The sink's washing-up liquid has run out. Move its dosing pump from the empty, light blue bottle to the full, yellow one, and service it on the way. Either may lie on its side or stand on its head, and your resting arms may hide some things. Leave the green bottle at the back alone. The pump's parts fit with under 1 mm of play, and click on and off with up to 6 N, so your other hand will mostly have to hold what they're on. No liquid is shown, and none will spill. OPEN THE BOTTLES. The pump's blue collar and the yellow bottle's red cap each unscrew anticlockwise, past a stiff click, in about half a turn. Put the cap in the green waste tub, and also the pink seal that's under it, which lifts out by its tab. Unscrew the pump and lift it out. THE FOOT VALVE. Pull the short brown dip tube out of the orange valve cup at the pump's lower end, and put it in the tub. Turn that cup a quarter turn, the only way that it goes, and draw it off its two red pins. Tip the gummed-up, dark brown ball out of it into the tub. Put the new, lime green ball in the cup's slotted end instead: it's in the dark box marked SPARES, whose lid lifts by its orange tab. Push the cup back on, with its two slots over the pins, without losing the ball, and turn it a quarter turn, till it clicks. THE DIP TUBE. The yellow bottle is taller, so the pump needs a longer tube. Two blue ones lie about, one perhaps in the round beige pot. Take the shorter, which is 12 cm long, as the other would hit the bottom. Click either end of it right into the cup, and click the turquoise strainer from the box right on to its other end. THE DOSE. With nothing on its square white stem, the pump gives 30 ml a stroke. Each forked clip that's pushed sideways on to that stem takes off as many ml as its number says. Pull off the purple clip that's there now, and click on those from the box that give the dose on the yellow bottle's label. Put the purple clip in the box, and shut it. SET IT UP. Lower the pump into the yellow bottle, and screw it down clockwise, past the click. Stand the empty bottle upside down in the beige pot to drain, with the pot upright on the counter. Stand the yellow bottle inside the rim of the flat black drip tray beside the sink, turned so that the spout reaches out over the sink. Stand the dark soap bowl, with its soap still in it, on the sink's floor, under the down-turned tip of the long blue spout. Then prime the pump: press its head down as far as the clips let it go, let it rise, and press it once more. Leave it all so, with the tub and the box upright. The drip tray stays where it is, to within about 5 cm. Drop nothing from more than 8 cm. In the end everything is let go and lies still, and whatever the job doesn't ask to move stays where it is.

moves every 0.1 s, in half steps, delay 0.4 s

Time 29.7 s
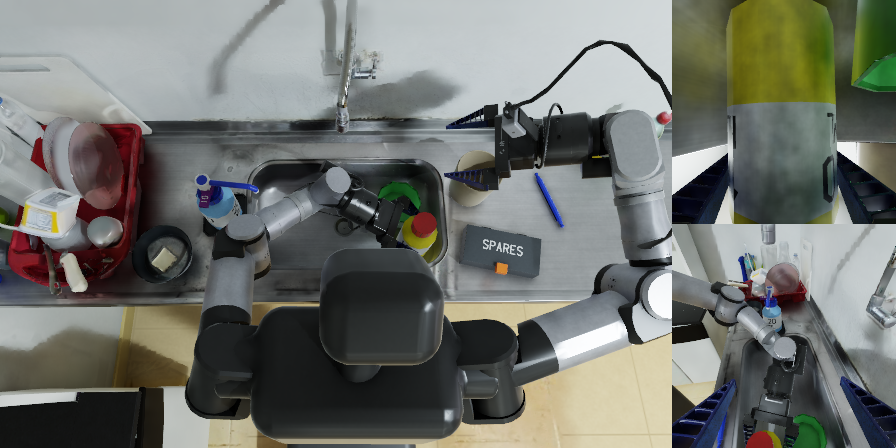C570 R552686356407534510511500599102e625677287 L557775339584546471533500594088e454721316

L501504497
L500502496
L498502496
hold
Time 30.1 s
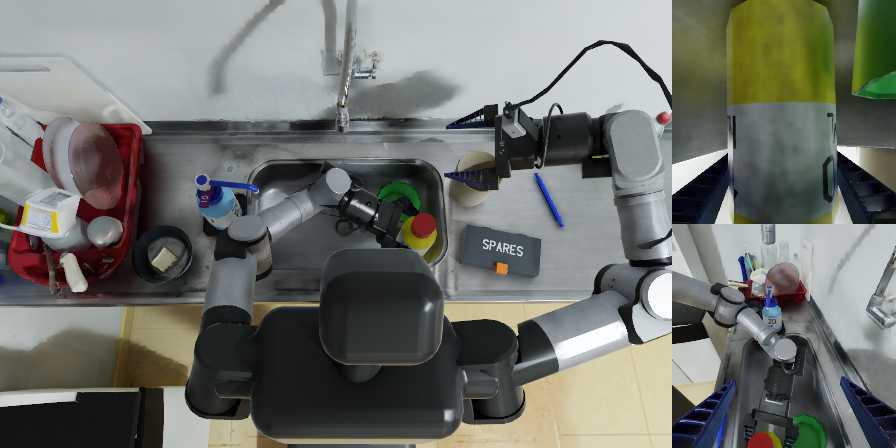C570 R552686356407534510511500599102e625677287 L557777339584546471533500594088e455721316

hold
hold
R496498500499500503500e500500500
R482488499498502505500e499496498
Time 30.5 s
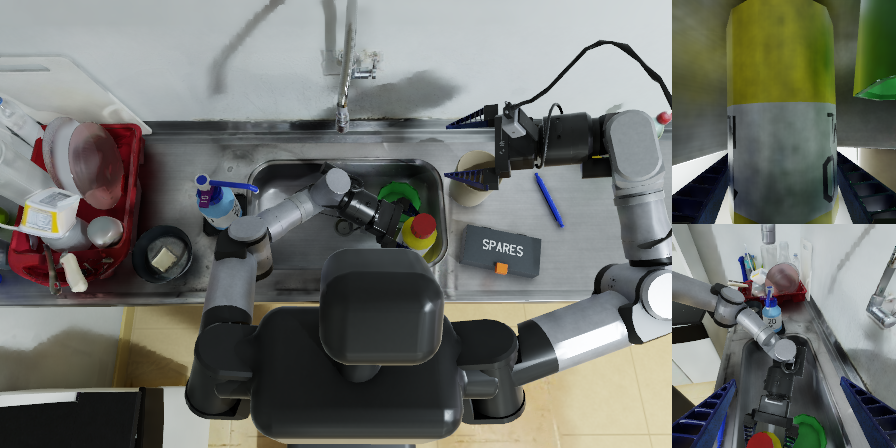C570 R552686356407534510511500599102e625677287 L557777338584545470533500594088e455721316

R466478501496504510500e500490496
R452466500492506516500e500484494
R444462502485508521500e500480494
R438460502482512525500e501478491
R440462508477516527500e501478487
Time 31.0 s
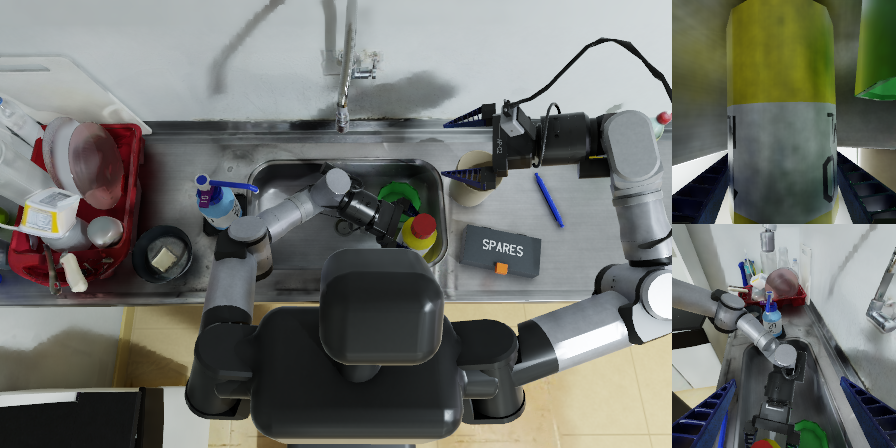C570 R548683356405529511512502599102e625676286 L557777338584545470533500594088e455722316

R446468512469518528500e501476487
R456478519462524529500e502476484
R470490526459528526500e502478480
R482506529454530526500e502480480
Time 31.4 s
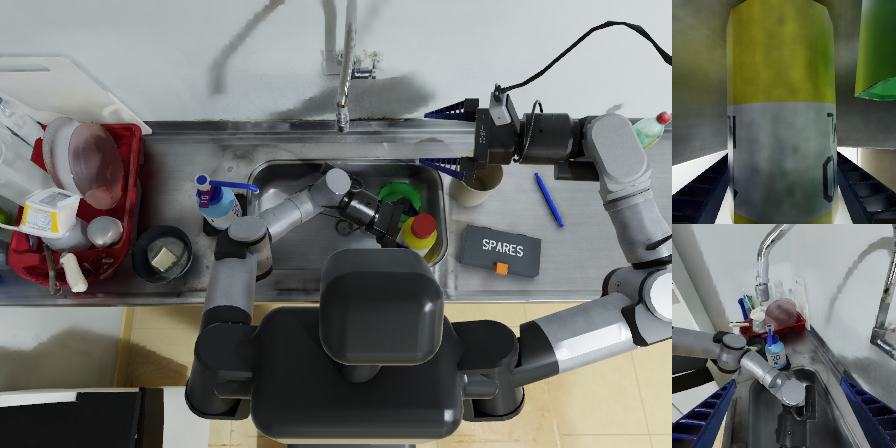C570 R534672358402510519520522595102e626672284 L557777338584545470533500594088e455722316

R494520533454532524500e502482480
R505538533452532520500e502486480
R512548530455530517500e503488481
R516552524460528513500e503490481
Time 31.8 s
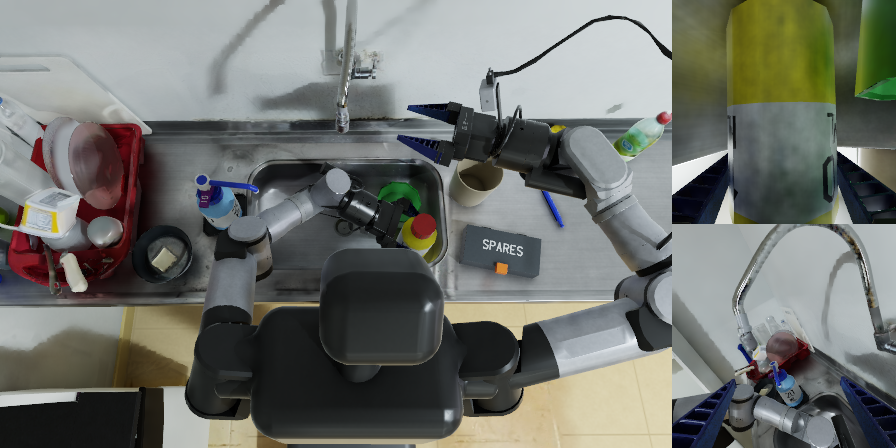C570 R529669363407498536530551581102e626668281 L557777338584545470533500594088e455722316

R518550516464524508500e502492484
R515542509473518507500e502494488
R510528504484510504500e501496493
R506514500496504500500e500498496
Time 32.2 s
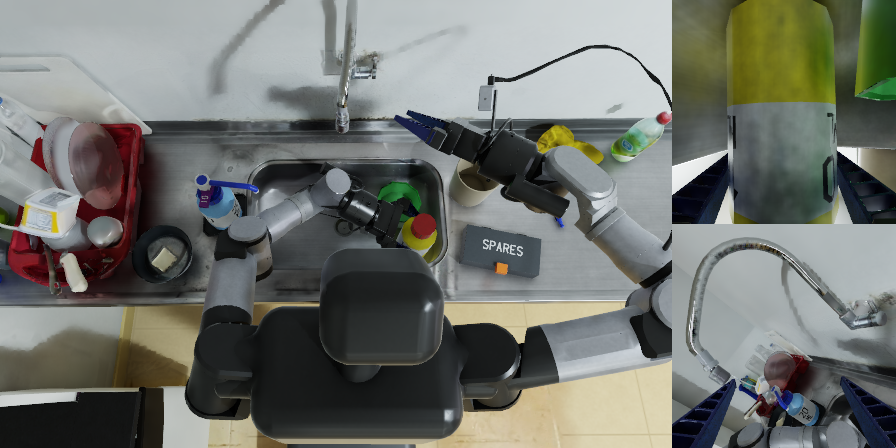C570 R531677370417501556536578551102e626665277 L557777338584545470533500594088e455722316

R504504500
hold
hold
hold
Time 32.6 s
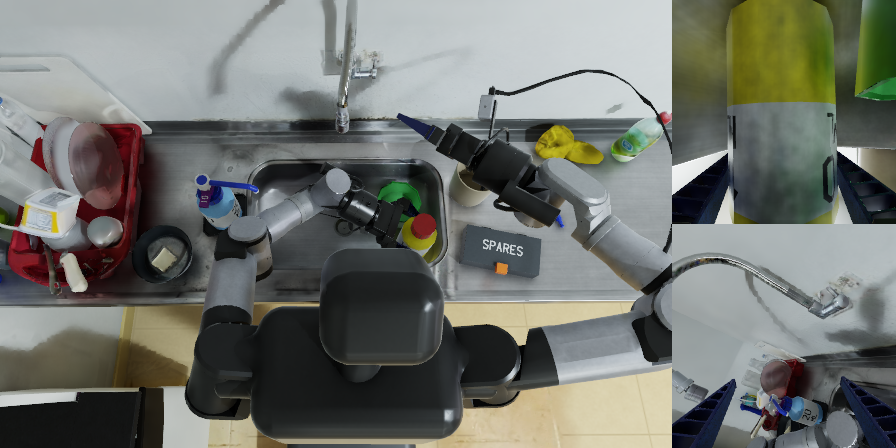C570 R533682371422506563537585538102e627664275 L557777338584545470533500594088e455722316

R502502506498502501500e500500500
R506502515494506502500e498500505
R510504528488512507500e498502510
R513510542482518510500e496502517
R516518550478524509500e494504522
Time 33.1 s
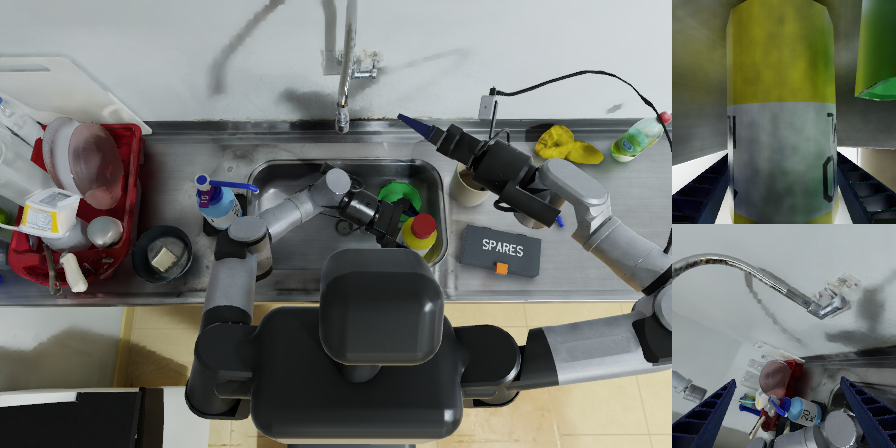C570 R533683372423506563538585537102e627664275 L557777338584545470533500594088e455722316

R521528554472528512500e493504525
R522540553466530512500e490502528
R525558548461532510500e487500531
R524572537456532508500e485500532
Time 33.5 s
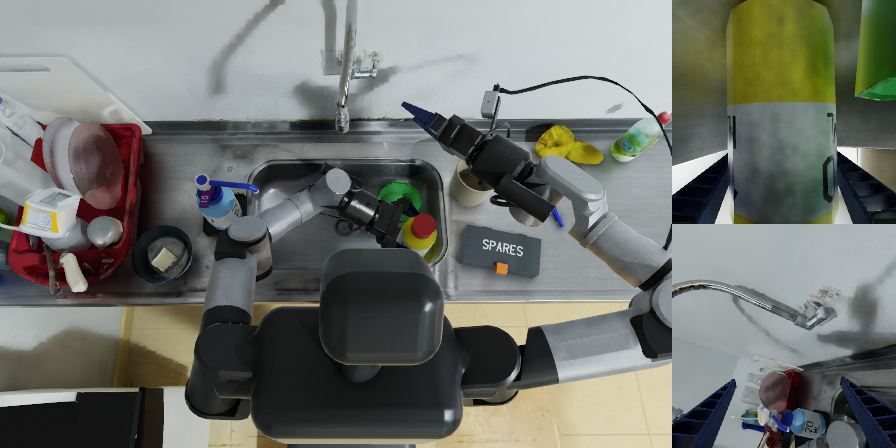C570 R537686381433512573536592518102e626665279 L557777338584545470533500594088e455722316

R523588523450532506500e484500535
R522598506446530501500e482498536
R519606483443528498500e480496535
R515606463443528494500e478494535
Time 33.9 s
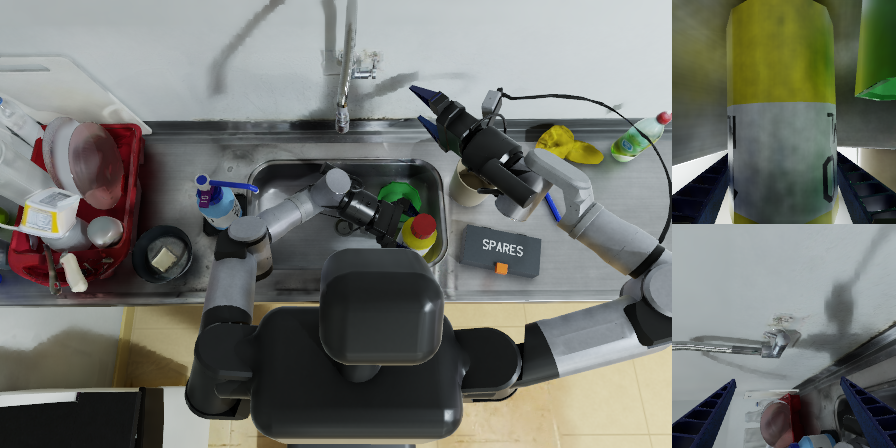C570 R542697390448529581530594485102e624665284 L557777338584545470533500594088e455722316

R512604441442524490500e475494534
R510596420441520488500e476492532
R512584408442516485500e476492530
R509568398446512484500e475490528
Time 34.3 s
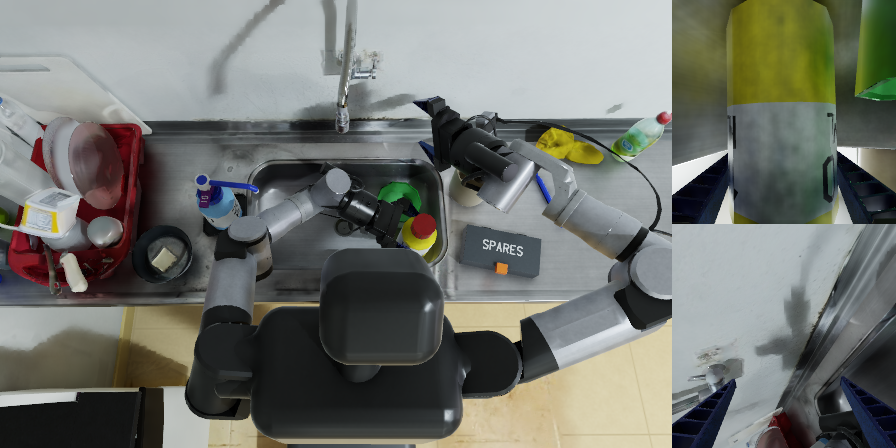C570 R547719387467562571522578442102e620664291 L557777338584545470533500594088e455722316

R512552395449510482500e476490525
R513538397451508481500e475490523
R513524406458504483500e476490521
R514512418465502484500e482490514
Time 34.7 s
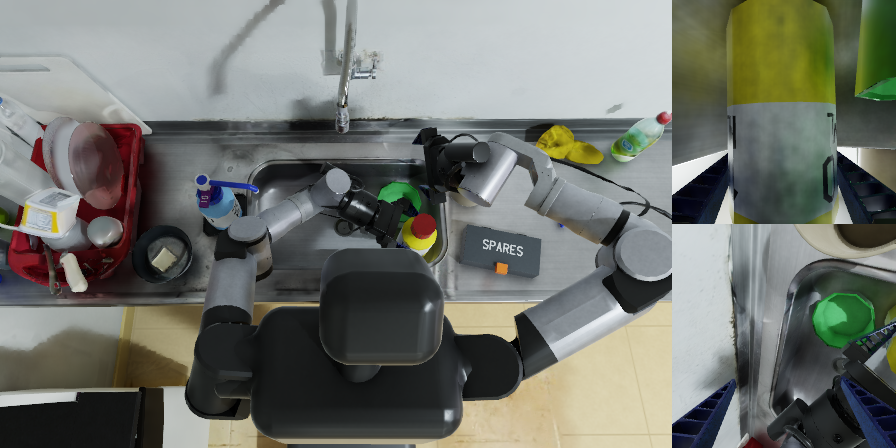C570 R549738367482590540519543412102e615663297 L557777338584545470533500594088e455722316

R513504432471502488500e486492512
R508500451481502491500e489494509
R504500472489502494500e492496506
R500500489e495498504
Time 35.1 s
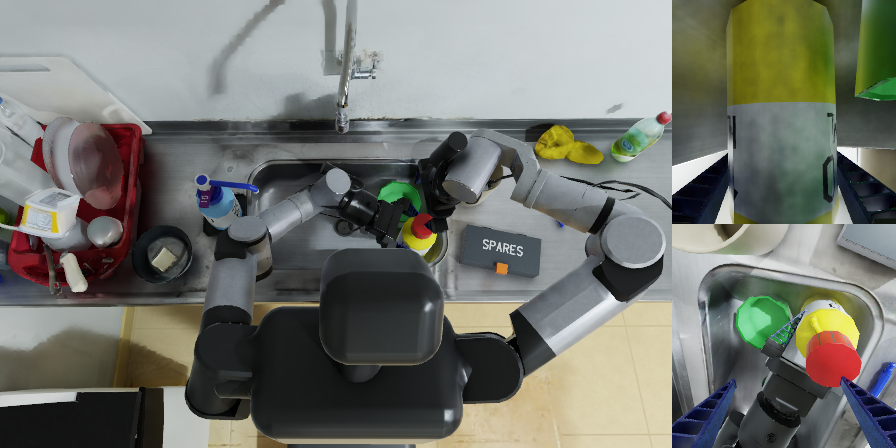C570 R552744345496600507519508402102e610661302 L557777338584545470533500594088e455722316

hold
hold
hold
hold
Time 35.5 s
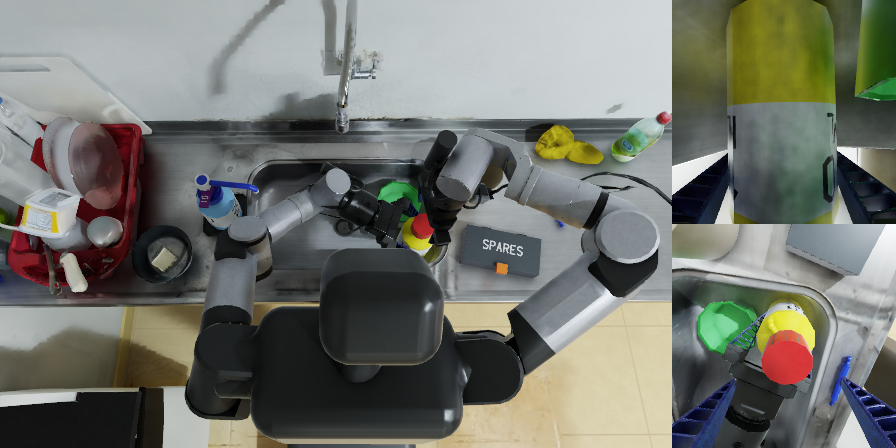C570 R553744340500600500518500402102e609660303 L557777338584545470533500594088e455722316

R501524502e500508504
R503570503500498500500e499526513
R505584496e500532515
R504548490e499518509
R500512496
hold
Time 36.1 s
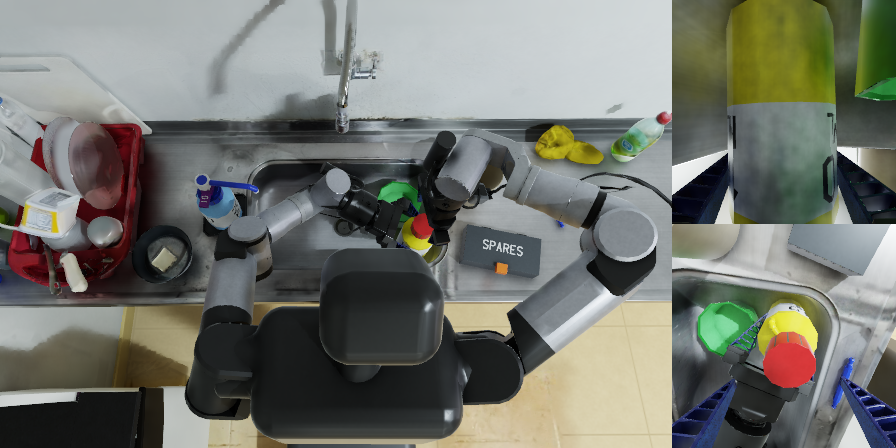C570 R553750341500600501519501402102e608662304 L557777338584545470533500594088e455722316

hold
hold
R500500500500498500460
R500500500500498500460
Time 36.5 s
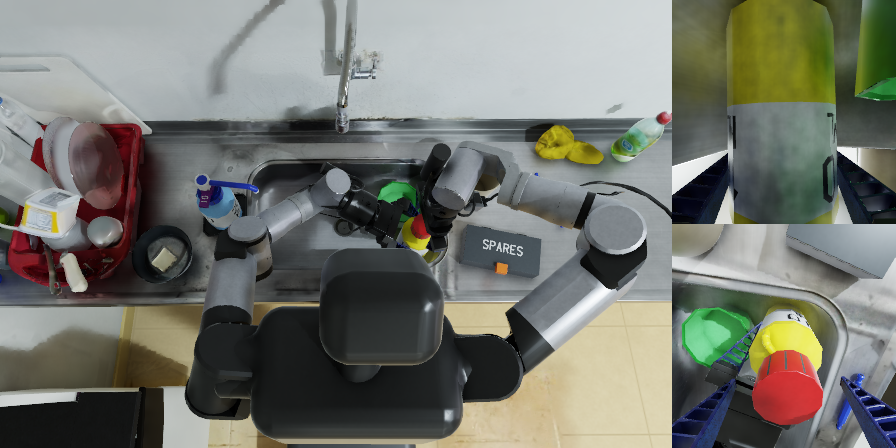C570 R554756340500600500519500402102e608664305 L557777338584545470533500594088e455722316

R500500500500500500460
R500500500500500500460
R500500500500500500460
R500500500500500500460
R500500500500500500460
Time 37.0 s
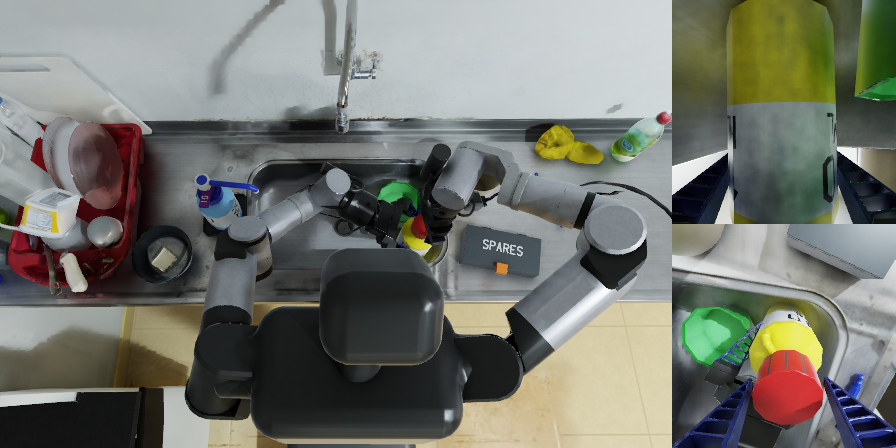C570 R554756340500600500519500402058e608664305 L557777338584545470533500594088e455722316

R500500500500500500460
hold
hold
hold
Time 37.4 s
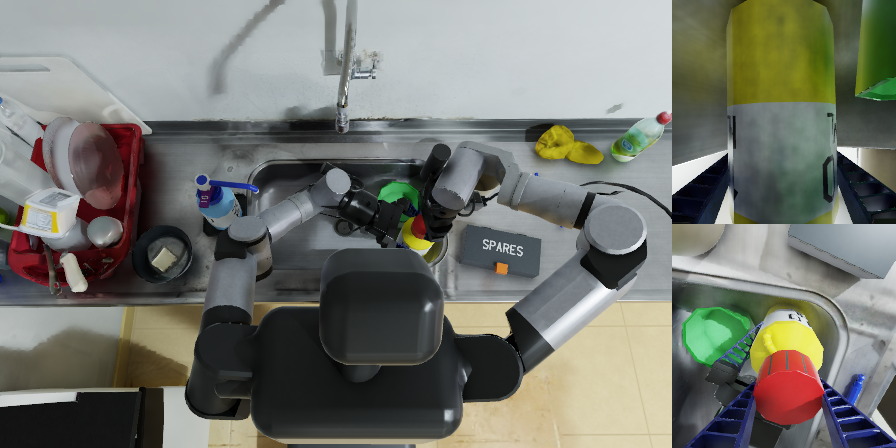C570 R554756340500600500519500402056e608665305 L557777338584545470533500594088e455722316

hold
R500500500500458500490
R500500500500416500490
R500498500500408500490
R500498500500408500490
R500498500499408498490
R500498500499408498490
R500500500500408500490
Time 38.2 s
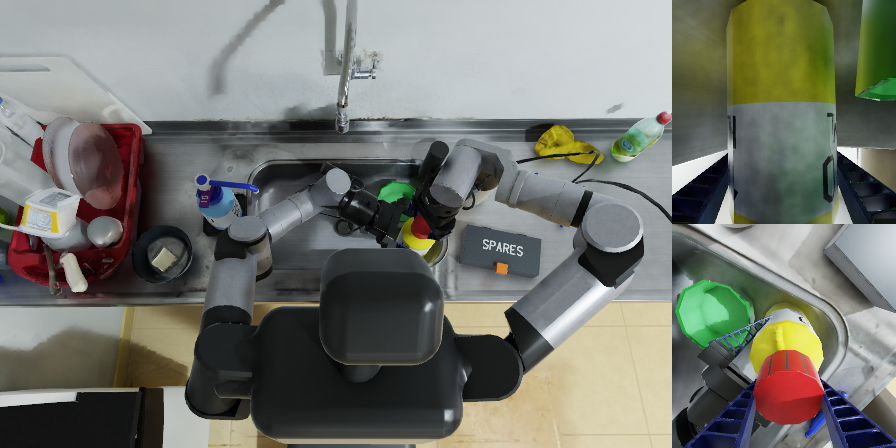C570 R554756340500600501564501423056e607665307 L557777338584545470533500594088e455722316

R500500500500408500490
R499498498500406500490
R499498498500406500490
R502500499499406498490
